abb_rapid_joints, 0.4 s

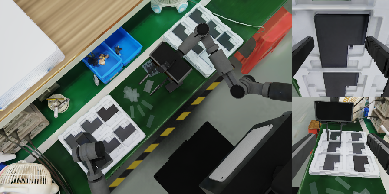R joints 141 -108 -63 -58 42 104 -85, 464 13 259, 1 96 -29, 100 0 3, 56. L joints -116 -83 114 -96 -28 112 -120, 437 309 44, -1 -17 -99, 100 -3 0, 56. Camera 268 208 1187, 18 -17 -97, -70 -72 0
T_ROB_R: MoveAbsJ [141.1,-108.0,-62.5,-57.7,42.1,104.2,-84.8], vmax, fine, tool0;
T_ROB_R: g_MoveTo 56.4;
T_ROB_L: MoveAbsJ [-115.8,-83.2,114.4,-96.0,-27.5,111.9,-119.9], vmax, fine, tool0;
T_ROB_L: g_MoveTo 56.1;

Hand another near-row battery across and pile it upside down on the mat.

T_ROB_R: MoveAbsJ [143.1,-105.9,-57.9,-46.1,47.8,104.3,-94.1], vmax, fine, tool0;
T_ROB_R: g_MoveTo 55.5;
T_ROB_L: MoveAbsJ [-116.9,-83.1,113.7,-98.6,-28.6,114.6,-120.8], vmax, fine, tool0;
T_ROB_L: g_MoveTo 54.8;
